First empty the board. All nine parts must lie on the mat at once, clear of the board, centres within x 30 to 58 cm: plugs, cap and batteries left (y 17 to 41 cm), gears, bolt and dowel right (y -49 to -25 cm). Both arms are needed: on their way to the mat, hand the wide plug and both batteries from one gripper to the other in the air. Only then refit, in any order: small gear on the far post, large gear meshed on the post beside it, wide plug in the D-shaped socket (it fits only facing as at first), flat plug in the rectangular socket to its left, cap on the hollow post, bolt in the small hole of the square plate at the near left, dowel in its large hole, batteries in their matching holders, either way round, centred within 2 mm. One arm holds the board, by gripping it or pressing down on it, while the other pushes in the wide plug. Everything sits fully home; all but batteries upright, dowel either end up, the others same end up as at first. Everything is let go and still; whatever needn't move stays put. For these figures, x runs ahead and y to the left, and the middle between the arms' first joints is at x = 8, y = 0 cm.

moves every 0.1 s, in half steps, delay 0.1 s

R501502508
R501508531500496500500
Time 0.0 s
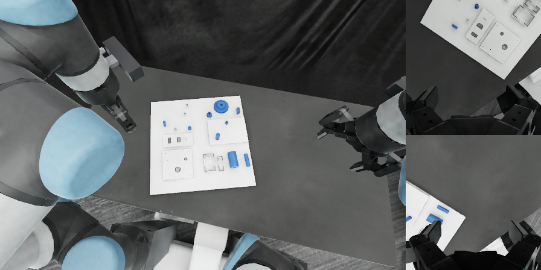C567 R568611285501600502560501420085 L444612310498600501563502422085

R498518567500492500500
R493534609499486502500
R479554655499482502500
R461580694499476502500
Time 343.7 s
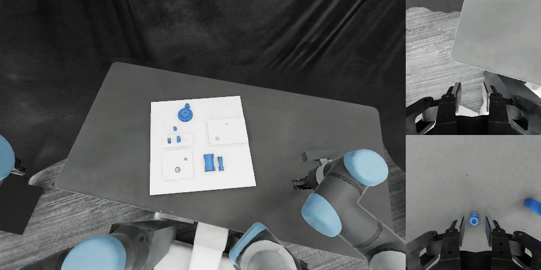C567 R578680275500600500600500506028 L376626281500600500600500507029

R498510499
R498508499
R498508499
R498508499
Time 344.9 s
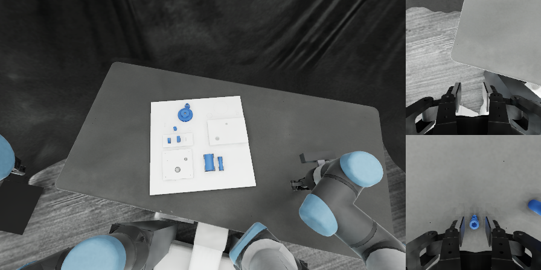C567 R578683275500600500600500506028 L376626281500600500600500507029

R498508499
R498506499
R498504499
hold
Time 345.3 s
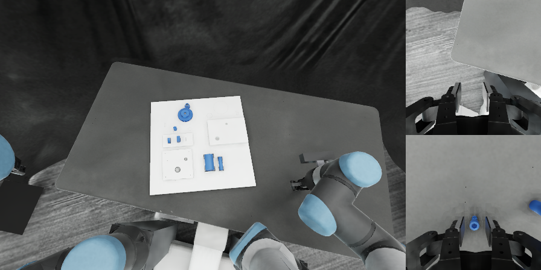C567 R578684275500600500600500506028 L376626281500600500600500507029

hold
hold
R500500500500500500472
R500500500500500500472
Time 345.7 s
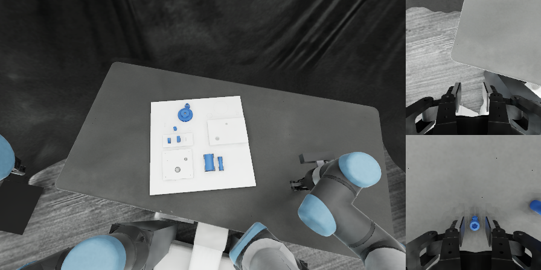C567 R578684275500600500600500506028 L376626281500600500600500507029

R500498500500500500472
hold
R500498500500500500482
R500498500500500500489
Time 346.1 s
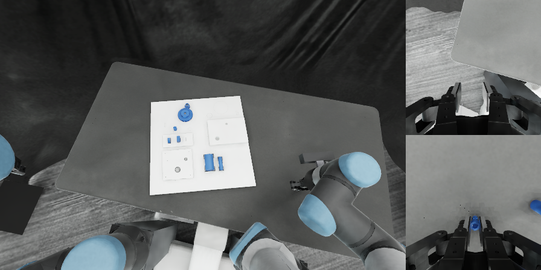C567 R578684275500600500600500506011 L376626281500600500600500507029

R500488500500500500489
R502478501501500498489
R502454501
R500432503
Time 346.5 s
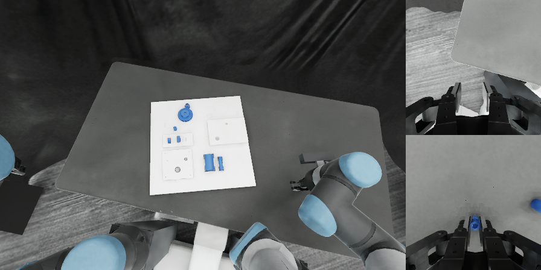C567 R577683275499600500600501506011 L376626281500600500600500507029

R502414504
R502404504
R493394505
R485388506
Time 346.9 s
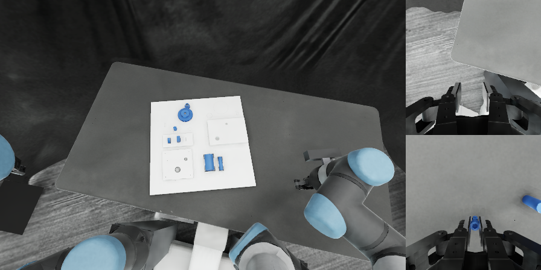C567 R577674275500600500600500506011 L376626281500600500600500507029

R475396509
R468404511
R474432510
R481454508
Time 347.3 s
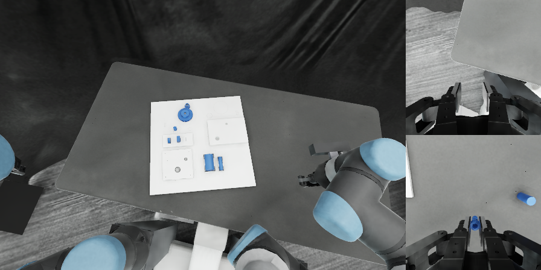C567 R575662276500600500600500506011 L376626281500600500600500507029

R491474505
R496484505
R500490503
R500494503
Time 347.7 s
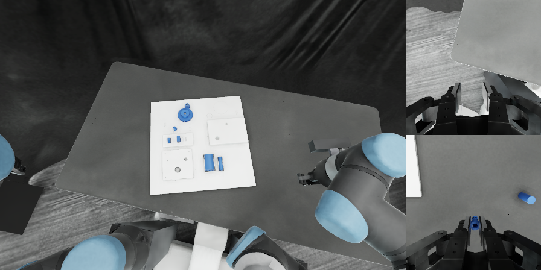C567 R573658276500600500600500506011 L376626281500600500600500507029

R502496504
R502498501
hold
hold
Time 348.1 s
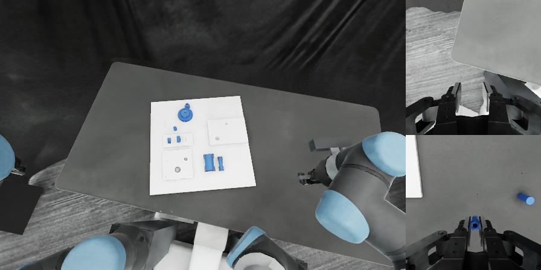C567 R573658277500600500600500506011 L376626281500600500600500507029

hold
R499500504
R488500516
R471500536
R448500559
R423504581
R392508601
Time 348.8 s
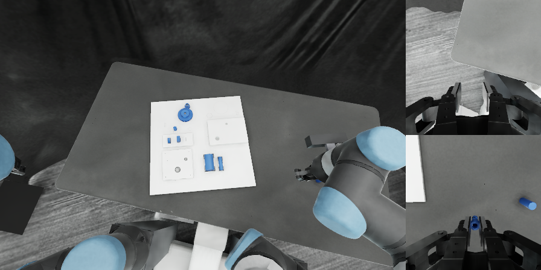C567 R570657280500600500600500506011 L376626281500600500600500507029

R359514613
R326522620
R291532618
R262542607
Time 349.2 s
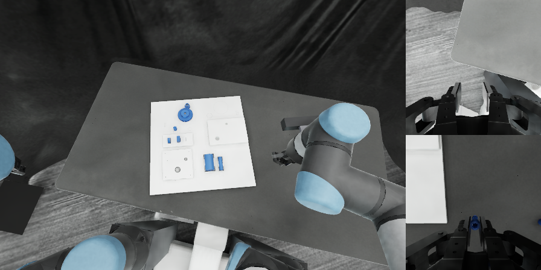C567 R555658293500600501600500506011 L376626281500600500600500507029

R308536578
R291544561
R274552543
R250560529
